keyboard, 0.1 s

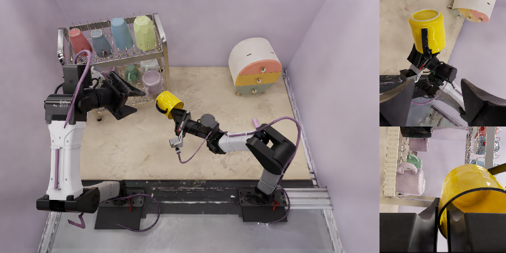R -74 749 488, -92 2 38, -6 -99 -10, 8. L -176 573 417, 51 61 61, 51 -78 36, 68. Camera 954, 1 87 49, 100 -1 0

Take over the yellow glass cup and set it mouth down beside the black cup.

R> f1 x8 L> x1
